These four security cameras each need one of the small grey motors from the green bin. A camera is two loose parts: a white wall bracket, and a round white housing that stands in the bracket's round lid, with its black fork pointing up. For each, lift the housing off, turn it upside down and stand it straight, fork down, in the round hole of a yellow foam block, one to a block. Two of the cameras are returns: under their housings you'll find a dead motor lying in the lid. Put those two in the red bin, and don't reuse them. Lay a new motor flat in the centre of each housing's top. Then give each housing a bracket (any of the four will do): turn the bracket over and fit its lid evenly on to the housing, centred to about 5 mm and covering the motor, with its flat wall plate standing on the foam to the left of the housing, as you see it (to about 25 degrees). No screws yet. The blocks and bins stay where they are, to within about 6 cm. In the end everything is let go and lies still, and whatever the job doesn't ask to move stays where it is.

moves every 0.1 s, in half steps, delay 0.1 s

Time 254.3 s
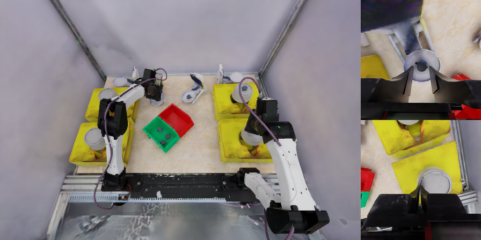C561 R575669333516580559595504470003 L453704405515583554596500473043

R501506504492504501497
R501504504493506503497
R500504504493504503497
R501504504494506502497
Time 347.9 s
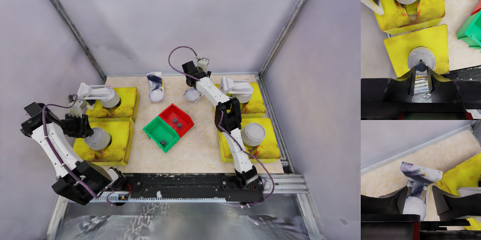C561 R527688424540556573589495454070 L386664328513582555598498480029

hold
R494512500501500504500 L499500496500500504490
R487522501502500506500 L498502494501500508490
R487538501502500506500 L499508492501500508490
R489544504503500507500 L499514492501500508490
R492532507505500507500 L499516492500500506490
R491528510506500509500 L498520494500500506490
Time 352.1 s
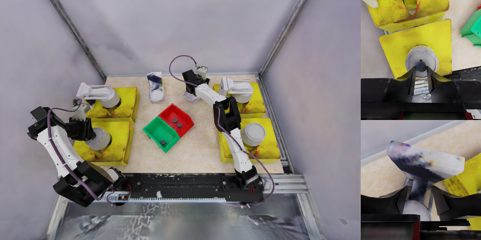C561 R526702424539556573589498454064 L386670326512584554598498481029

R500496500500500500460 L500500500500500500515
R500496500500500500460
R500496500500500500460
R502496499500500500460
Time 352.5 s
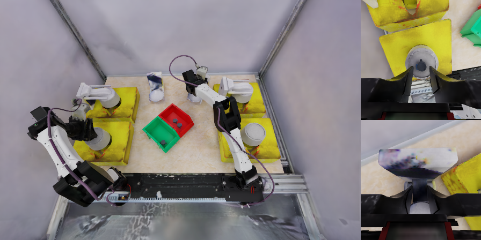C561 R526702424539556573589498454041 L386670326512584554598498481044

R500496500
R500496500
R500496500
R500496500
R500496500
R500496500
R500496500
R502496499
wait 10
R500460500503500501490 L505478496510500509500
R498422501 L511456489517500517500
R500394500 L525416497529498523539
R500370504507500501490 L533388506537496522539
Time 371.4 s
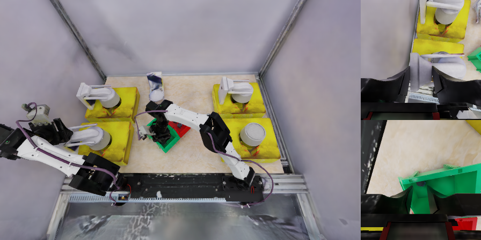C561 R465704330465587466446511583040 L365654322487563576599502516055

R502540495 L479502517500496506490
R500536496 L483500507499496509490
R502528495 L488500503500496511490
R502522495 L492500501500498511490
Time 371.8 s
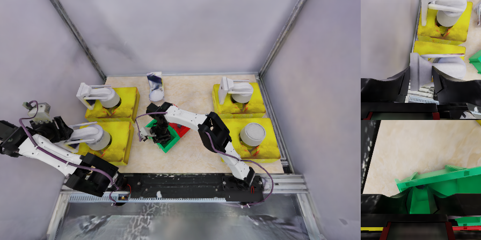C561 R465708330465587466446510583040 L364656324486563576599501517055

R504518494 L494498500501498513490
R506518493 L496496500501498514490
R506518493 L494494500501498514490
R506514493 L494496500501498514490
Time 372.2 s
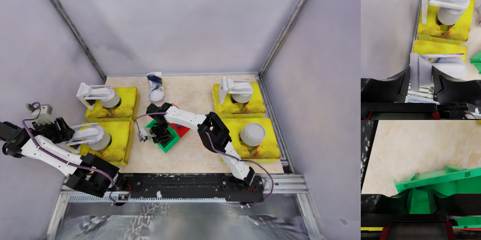C561 R465709330465587466446510583040 L364658324486563576599501517055

R502506495 L487496501503500512490
R501504497 L484498502502502510490
R499500498 L486494501502502510490
L486492503502504510490
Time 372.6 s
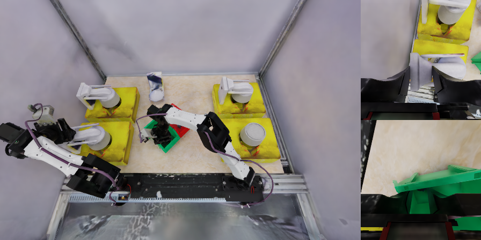C561 R466711329465587466446511583040 L364659324485563576598502517055

R497496499 L489492504502504510490
L489490504502504510490
L491490504504502509490
L491490504504502509490
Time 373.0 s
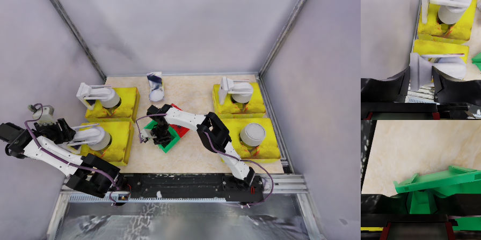C561 R465711329465587466446511583040 L364660324486563576599502517055

L491490504503502507490
L494492502502502506490
L498494501
L500494500
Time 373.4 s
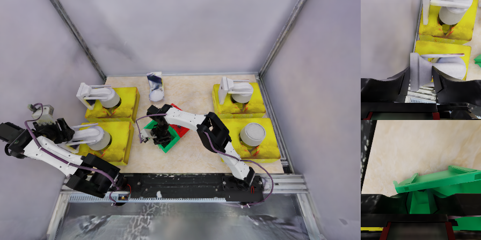C561 R465711329465587466446511583040 L363659325484562577599505516055

L500496500
L500496500
L500496500
hold
hold
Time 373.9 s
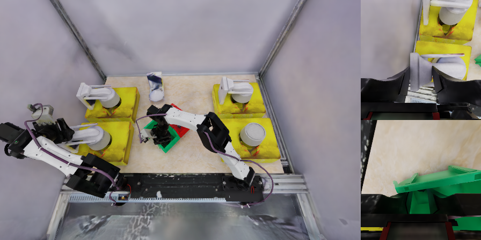C561 R465711329465587466446511583040 L362659325484562577599505516055

R499496503
R499496503
R499496503
R499496503
R499496503
R499496503
R499496503
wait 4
L498504501499500498490
L496510501499500496490
L494514502498500494490
L494516502497500493490
L492518501497500493490
L492520501496500491490
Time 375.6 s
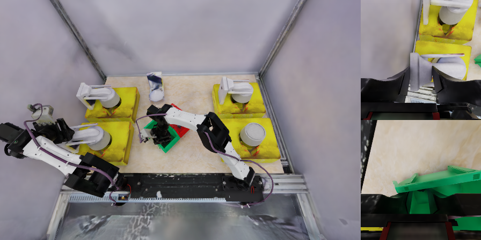C561 R465710329465587466446511583040 L362660325485562577599504516055

L494516500497500493490
L496512501
L501508502
L501504502
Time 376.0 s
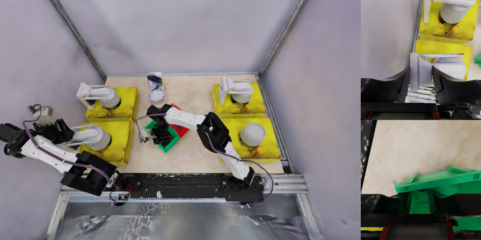C561 R465710329465587466446511583040 L361662325486564576599501516055

L501504502
L501504502
L503504501
L503504501
hold
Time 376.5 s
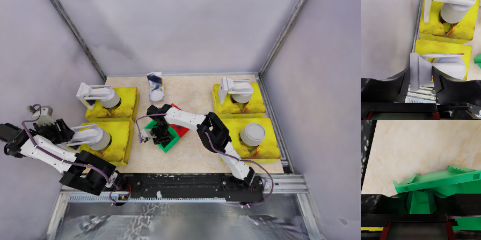C561 R465710329465587466446511583040 L361662325487564576599501516055

hold
L504504499
L503506497
L503506497
L504506499
L506506498
L506506498
L504506499
L504506499
L504506499
L504506499
L504504499
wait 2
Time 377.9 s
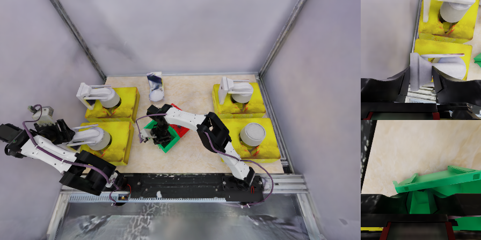C561 R465710329465587466446511584040 L361663325488564576599501516055

hold
hold
hold
L500500500500500500520
L499500498500500500520
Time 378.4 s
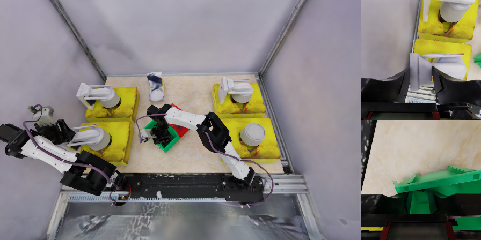C561 R465710329465587466446511584040 L361663325488564576599501516055

L500500500500500500519
hold
hold
hold
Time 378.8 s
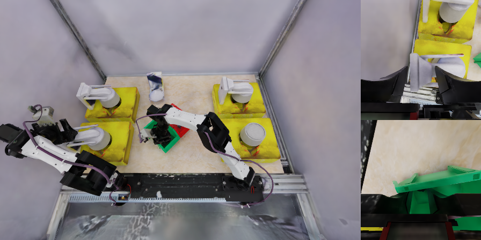C561 R465710329465587466446511584040 L361662325488564576599501515074

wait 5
R500500500500500500460 L501484497497500499510
R500500500500500500460 L503464497497500497510
R500500500500500500471 L503450497497500497507
R500500500500500500471 L499440498
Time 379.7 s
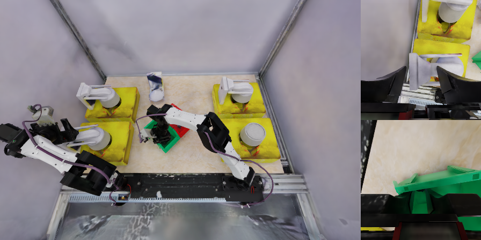C561 R465710329465587466446511584030 L362660325488564576599500515083

R500470504501500502471 L525440514495504493484
R502440510501500504490 L553440531491508488484
R506416515 L586440558488516486488
R512408514502502506490 L608446577485522484500
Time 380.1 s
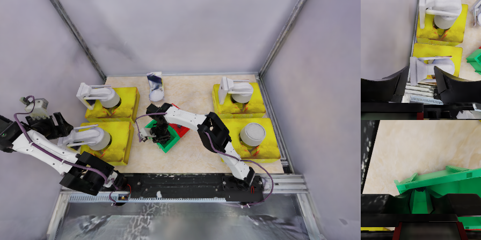C561 R464707330464587466446510584030 L366650328491564577599500511068

R527398513500504500490 L612466587478520483500
R540396510497504497490 L604480592474514484500
R576396506488522487490 L589492609474506489500
R613402496483536479490 L575496623479500496500
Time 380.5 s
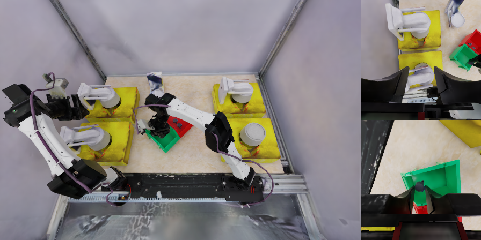C561 R465690333460587470448506585030 L385643344510568572599495491068

R645408492477550475490 L567506635481490501500
R654410492477556475490 L563512641484486504500
R662432489477560475490 L562520650490480508500
R660450486475560475490 L562526654494478511500
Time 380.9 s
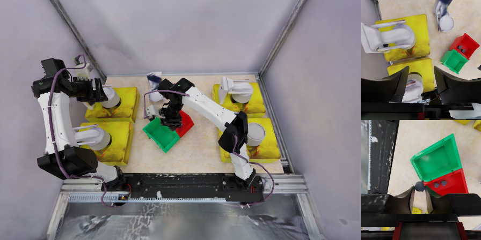C561 R484671335457587475468512594030 L401646364517576562598490485068

R663470482473560476490 L563534653499474513500
R661478483475560480490 L566538655504472516500
R661488483479558485490 L571546650510472515500
R660494481480558487490 L573548650515470516500
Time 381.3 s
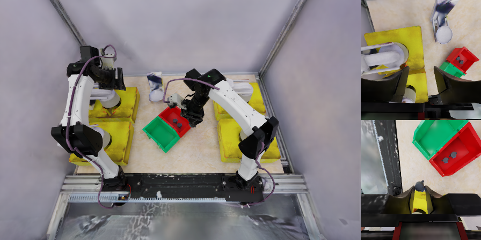C561 R508661334456588482499520598030 L416655386512581558599494489068

R656504481484556491490 L578552648519470516500
R650510483485554495490 L582554646523470515500
R643518486488554498490 L586558640527468513500
R636520491494556500490 L590562634530468512500
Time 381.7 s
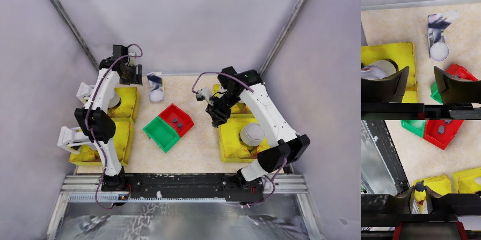C561 R534657332453588495531522592030 L432667405504580560600499495068

R629522500500554500490 L588562622533468508500
R626520508507554501490 L585560615537470507500
R624518509508556499490 L562548596536474505500
R624518509510556498490 L541534581536478503500
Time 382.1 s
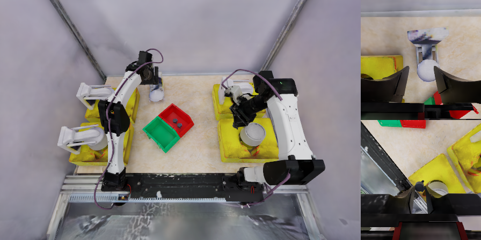C561 R557656331455588515562519576030 L448683419496576565600504502068

R617518507509558496490 L515514565533480502500
R612518505507558497490 L501506551529484502500
R589532508505546496490 L494504539520486503500
R575544511503536497490 L491504527514488503500
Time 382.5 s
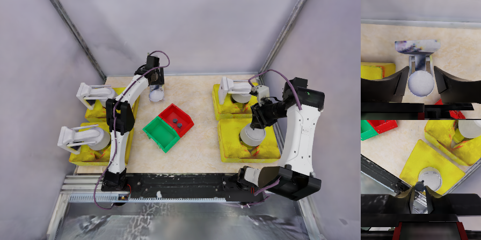C561 R576656330466587536584511552030 L452688425494569572600503506068

R545560516497518499490 L492500523512488502500
R529564519494510500490 L491502516510490503500
R519552520494504502490 L491506514506490504500
R514538518494502502490 L490506513506490504500
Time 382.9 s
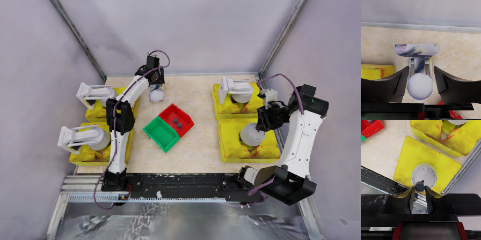C561 R582661330471587541590509543030 L453688427493566574600502508068

R512528514 L492502512506492504500
R511526511494502502490 L495500509505494502500
R510526509493502503490 L500498504
R507526508493502503490
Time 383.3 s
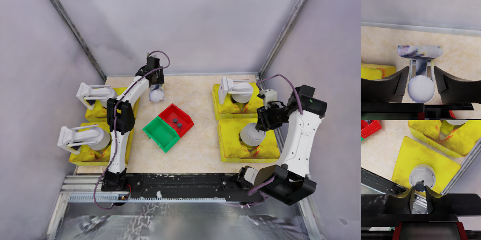C561 R582662331472587542590508543030 L451688428489565576599503511068

R507524508493502503490 L504502499
R507520506493502503490 L504504499
R506510504 L506504498
R503504501 L504504499
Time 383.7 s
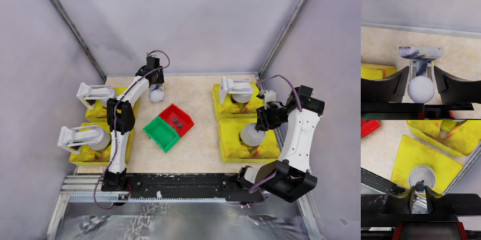C561 R583665332471587539590511543030 L451688429489564576599503512068

L504502499
hold
hold
hold
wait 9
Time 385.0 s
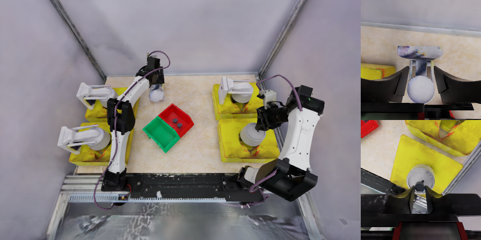C561 R584665332471588539590511542030 L451688429489564576599503512068

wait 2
R497502497503498497490 L496494500505504496500
R497504497504498494490 L491490499509506490500
R497510497504498494490 L491518499508506493500
R501510504506498493490 L494522500508504493500
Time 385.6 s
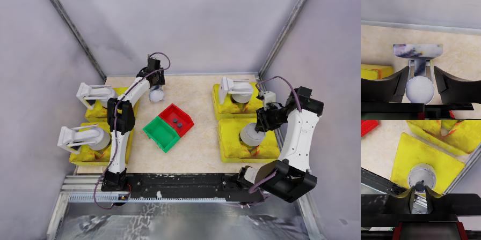C561 R583666331471588538590511542030 L452693428492566575600502510068

R503510507506498493490 L491496510513502495500
R504510511505498496490 L490486517516500496500
R505508513507498495490 L489490515514500497500
R503506514507498495490 L487498510510498498500
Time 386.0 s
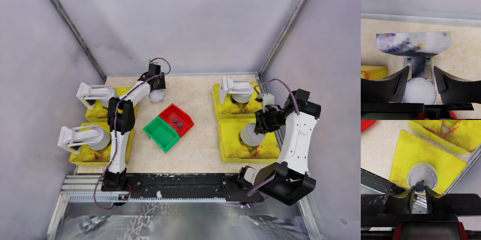C561 R583668330473588538590510542030 L453699427494566575600500508068

R503506512505498496490 L486504508506498500500
R503502512505498496490 L485502506506498500500
R503502512506500498490 L485506506
R502504510506500498490 L484514504
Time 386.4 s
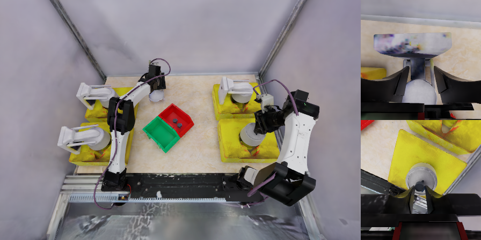C561 R583669330473588538590509542030 L453700428495565576600499508068

R502504510 L484516502
R503506507502500499490 L487514501
R506508509498500501490 L488512498501496504500
R505506507 L488510498
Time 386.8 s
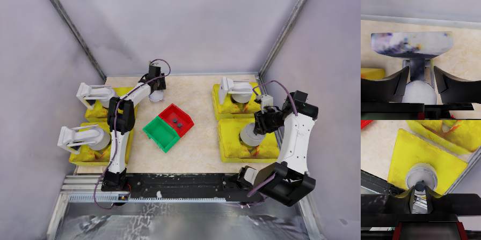C561 R583670330473588538590510542030 L453701428495564577600499508068

R506506509 L488510498
R503504507 L485510500
R503504507 L485508500
R503502507 L487508499
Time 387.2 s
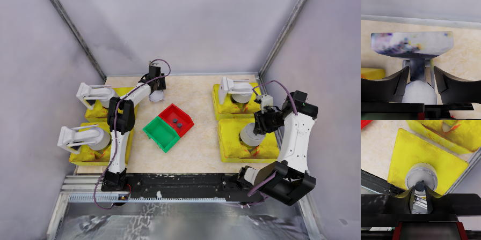C561 R583671330473588538590510542030 L453701428495564577600499508068

R503502507 L491506499
R503502507 L494502500
R503500507 L496500500
R502498506
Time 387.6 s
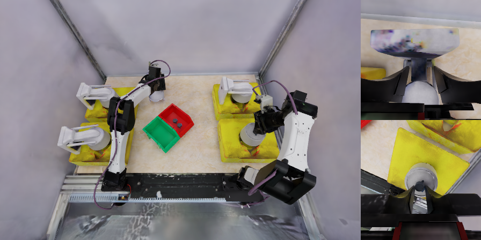C561 R583671331472589537590511541030 L452702428493564577600500509068

R502498506
R501498504
hold
hold
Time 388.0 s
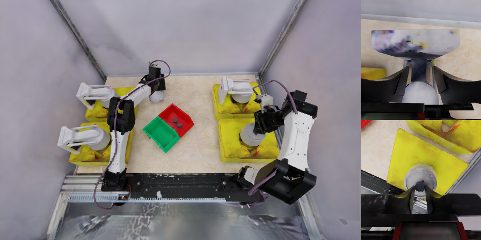C561 R584671331472589537590511542030 L452702428493563577600500509068

hold
hold
R500498500502500499516 L499498498500502500460
R500498500502500499516 L497500499500502500460
R500498500502500499515 L499498498500500500460
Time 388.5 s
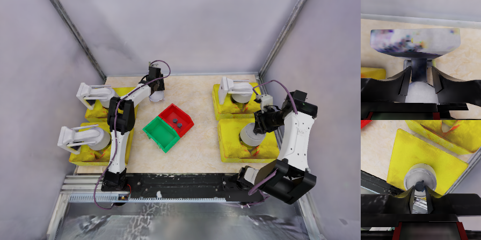C561 R584671331472589537590510542036 L452703428492563577600501509048

L500494500500500500461
L500494500500500500461
L500494500500500500461
L500494500
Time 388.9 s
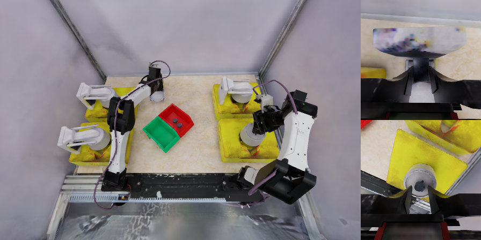C561 R584671331473588538590510542044 L452703428492563577600501509041

L500496500
L500494500
R496478491510500494500 L500496500
R492458486522500489500 L500494500
R480420488531502492537 L501452502504500499490
R473394496533504497537 L501408504506500498490
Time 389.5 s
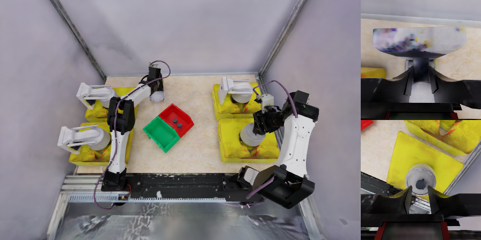C561 R583667330476587544591504542050 L452703428492563577600501509041

R455406527511514528526 L501368502506500498490
R437428553490522556500 L501332504511500496490
R418454565472526576500 L539302500525510488490
R411468568461530587500 L572292486535522484490
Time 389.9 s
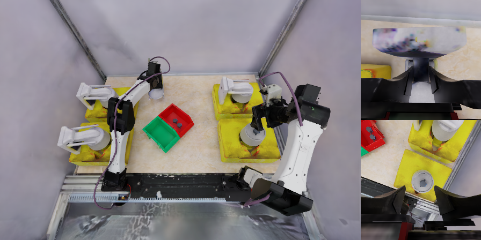C561 R579652334474580555593505537081 L452695427491567574600503509041

R405458564461532587500 L604290469545530478490
R399438560464534583500 L629292461554536472490
R399428566466532582500 L645312449559536464490
R400430572464528581500 L645326449562534456490
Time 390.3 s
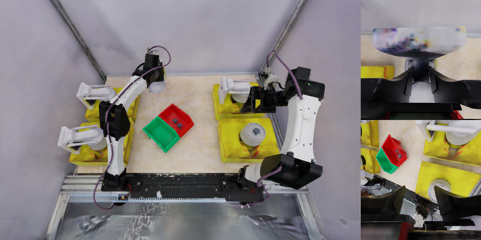C561 R568648346452575546588544519081 L461671421503556583600496499041

R403432575460526583500 L632340447564530451490
R405428575459522581500 L621342447568526445490
R407422574458518579500 L613338438571524440490
R410416572456516580500 L611330428573524434490
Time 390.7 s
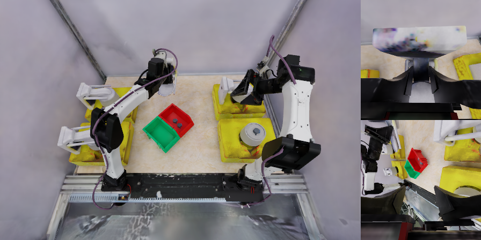C561 R555641357434563541568573497081 L477660410522538590597484483041

R415414568454512579500 L603322414571526431490
R420414564452508579500 L596316401572528426490
R425410560451502576500 L582314388568528423490
R430410556451498576500 L571314377568530421490
